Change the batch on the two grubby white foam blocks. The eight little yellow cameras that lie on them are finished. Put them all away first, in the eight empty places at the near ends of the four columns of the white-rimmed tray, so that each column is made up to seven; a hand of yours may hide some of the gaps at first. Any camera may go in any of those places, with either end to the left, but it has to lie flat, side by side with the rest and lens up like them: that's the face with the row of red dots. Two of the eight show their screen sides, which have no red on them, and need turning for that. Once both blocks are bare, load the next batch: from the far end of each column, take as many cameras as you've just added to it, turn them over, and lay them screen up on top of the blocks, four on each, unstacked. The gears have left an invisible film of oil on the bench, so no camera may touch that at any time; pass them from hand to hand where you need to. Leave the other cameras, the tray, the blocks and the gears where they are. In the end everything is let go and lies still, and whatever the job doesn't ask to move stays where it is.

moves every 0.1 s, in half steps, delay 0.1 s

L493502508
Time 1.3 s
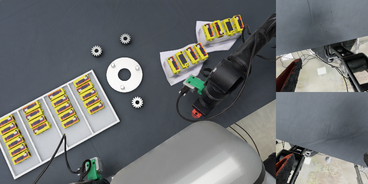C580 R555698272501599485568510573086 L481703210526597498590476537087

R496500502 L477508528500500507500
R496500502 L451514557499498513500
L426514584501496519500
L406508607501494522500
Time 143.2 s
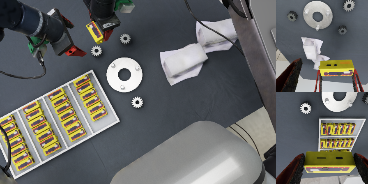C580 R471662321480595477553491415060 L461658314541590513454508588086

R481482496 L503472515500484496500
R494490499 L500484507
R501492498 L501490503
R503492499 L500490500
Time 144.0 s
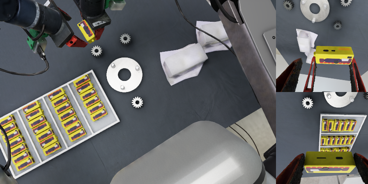C580 R467659320481596477554491416060 L461653317542589517446510584086

hold
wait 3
L506514501
L518542506502500504500
L520554505
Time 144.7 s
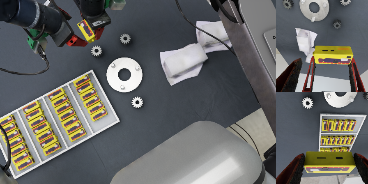C580 R467659320481596477554491416060 L462654318541589518445508583086

L515542497
L506524497
L503510499
L503508499
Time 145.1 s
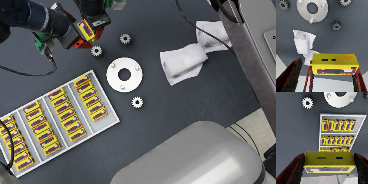C580 R467659320481596477554491416060 L463658318540590519445508583086

L503508499
L503508499
L503506499
L503506499
hold
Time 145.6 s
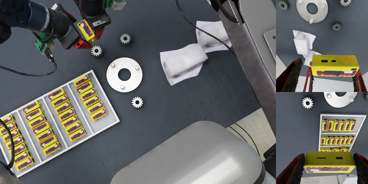C580 R467659320481596477554491416060 L464659318540590518445507583086

hold
hold
hold
L500500500500500500461
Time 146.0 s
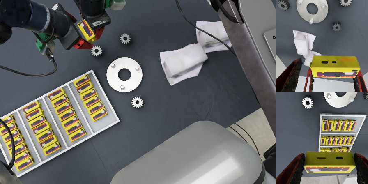C580 R467659320481596477554491416060 L464659318540590518445508583086

L500500500500500500461
L500500500500500500473
L500500500500500500488
L500500500500500500488
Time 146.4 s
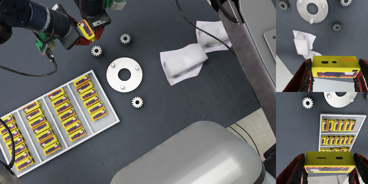C580 R467659320481596477554491416060 L464659318540590518445508583060

L500500500500500500488
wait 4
R500500500500500500527
R500500500500500500527
R500500500500500500520
R502498501
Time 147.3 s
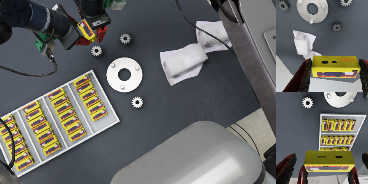C580 R467658320481596477554491416084 L464660318540590518445508583060

R502490504 L497488498
R504482505 L490480497
R505472507 L485468494
R506466510 L481458493
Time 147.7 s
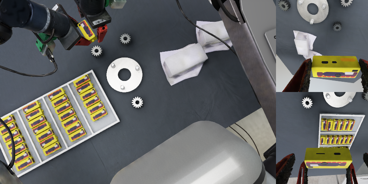C580 R468656320482596477554490417085 L464659317541590517446508584060

R505468512 L477456496
R504474509 L479462497
R502488504 L485476498
R501496503 L488484500
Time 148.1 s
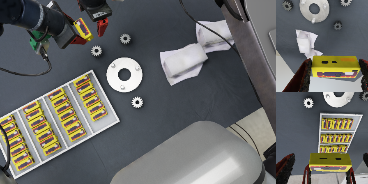C580 R469651322481596477554491416085 L462654316540590517446508584060

L489490498
L491490499
L491490499
L491490499
L493492500
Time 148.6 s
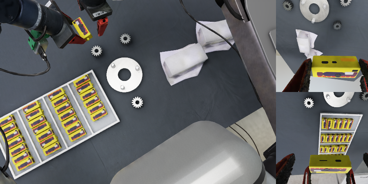C580 R469651322481596477554491416085 L462653316540590518446508584060

L496496500
hold
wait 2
R504506500499498502500
R518518506496494502500
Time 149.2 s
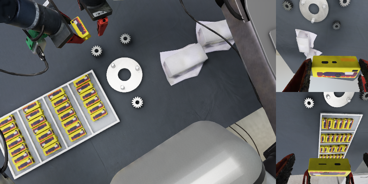C580 R469651322481596477554491416085 L461652316540590518445508583060

R538534510491486504500
R558554515487480506500
R579570516484476507500
R593578515481472510500
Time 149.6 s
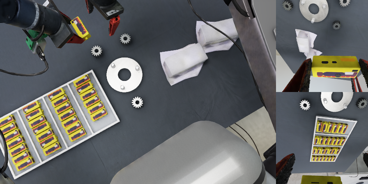C580 R475655323481594471563489423085 L461652316540590518445508583060

R607584511479472513500
R615586504479472516500
R622584497479474516500
R623578490480476519500
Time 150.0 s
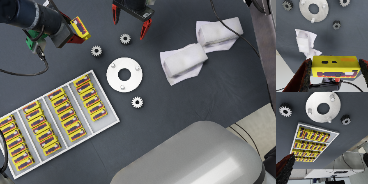C580 R496672324481587454582488445085 L461652316540590518445508583060

R620572484482478520500
R613562480485480519500
R601552477486484517500
R585540477487488515500
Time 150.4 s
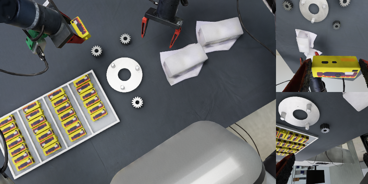C580 R515683321480579442592494460085 L461652316540590518445508583060

R564528481491492511500
R539518488496496507500
R516508493
R503502495
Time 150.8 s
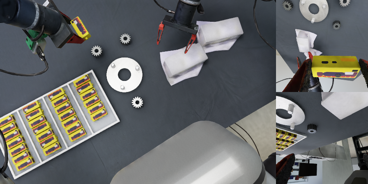C580 R529689318478573436594500467085 L461652316540590518445508583060

R499502495
R498502496
R498502496
R498502496
hold
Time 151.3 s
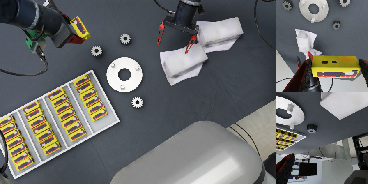C580 R529689318478573436594500467085 L461652316540590518445508583060

hold
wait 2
L499506497499504502490
L500526488500514504490
L502552476500524507490
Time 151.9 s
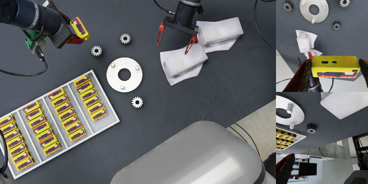C580 R528689318478573436594500467085 L460653316540590517447507585060

L504582461498536511490
L505610443495548513490
L508624431495558513490
L512632419496566511490
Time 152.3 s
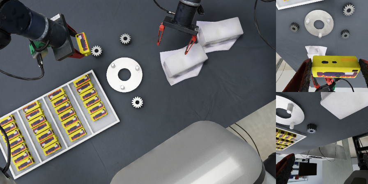C580 R528689318478573436594500467085 L460666309535593508473502596060

L513636410495570509490
L512636403494572506490
L515632398495574504490
L519624395497576501490
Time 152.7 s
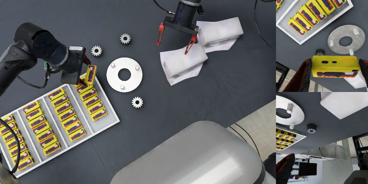C580 R528689318478573436594500467085 L462689293527596491523502597060

L521612396497574498490
L520600401496568495490
L521588408497562494490
L520574417497554494490
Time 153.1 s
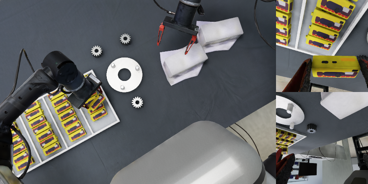C580 R528689318478573436594500467085 L464708275519596479568502573060

L519560430497544494490
L515544446499534495490
L511530465499520497490
L507516481498508499490
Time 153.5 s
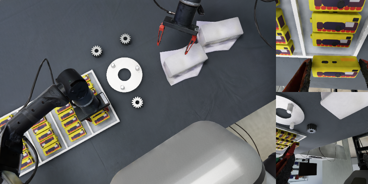C580 R528689318478573436594500467085 L467717264516595474586500552060

L505508491
L505504496
L505504496
L505506496
L504504498
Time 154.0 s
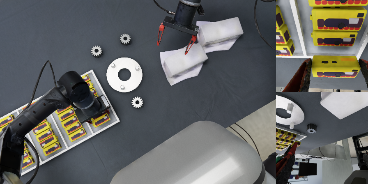C580 R528689318478573436594500467085 L467718263515595473587500550060

L504502498
hold
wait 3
L502508501
L503516502
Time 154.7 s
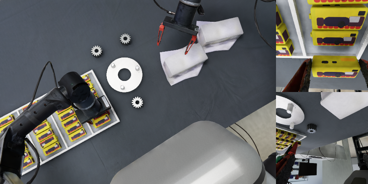C580 R528689318478573436594500467085 L467719262515595473587500550060

L504520500
L503520502
L502520504
L501522505
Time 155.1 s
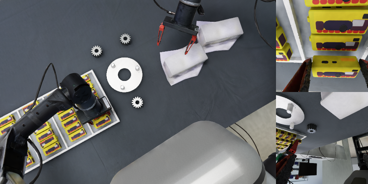C580 R528689318478573436594500467085 L467722262515595473587501549060

L502522504
L502520504
L503512502
L502506504
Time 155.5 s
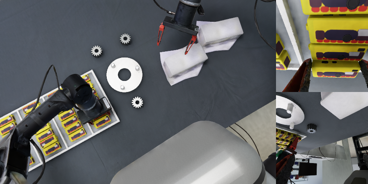C580 R528689318478573436594500467085 L467726262514595472587501549060

L504502505
L504502505
L502502504
L502502504
L501504503
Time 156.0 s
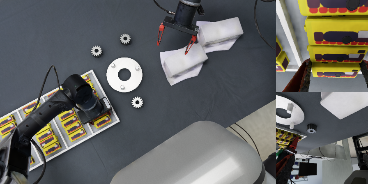C580 R528689318478573436594500467085 L467726262515595472587501549060

L502506501
L502504501500500500514
L502502501500500500514
L499500502501500498510
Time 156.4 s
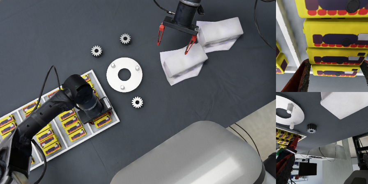C580 R528689318478573436594500467085 L467727263515595473587501549066

hold
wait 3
L500492500
L498484499
L498472499
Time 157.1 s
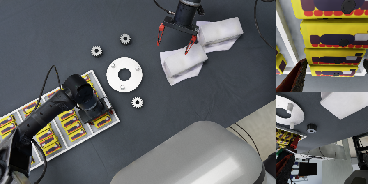C580 R528689318478573436594500467085 L468727263515595473587500549072

L497464501
L488464505505500503500
L480468502510500506500
L467470502513500505515
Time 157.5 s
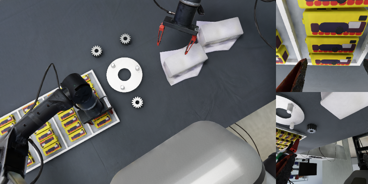C580 R528689318478573436594500467085 L468722262516595474587499549072

L457468503518498506515
L459472504518498506509
L467478502513498505500
L481486501507498504500
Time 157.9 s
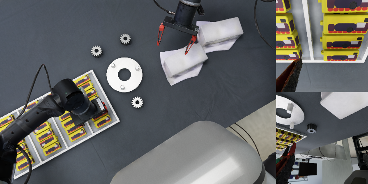C580 R528689318478573436594500467085 L462717262513598483587497550086

L490492501
L496494502
L497496501
L497496501
L496496502
